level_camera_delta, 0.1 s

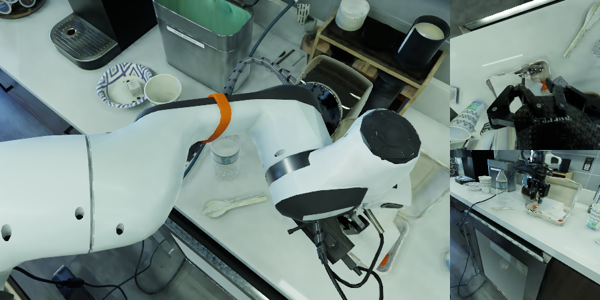R 199 662 199, 6 100 5, -59 0 80, 58. Camera 752, 0 89 45, 100 1 0

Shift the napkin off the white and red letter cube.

R493541502500497499484
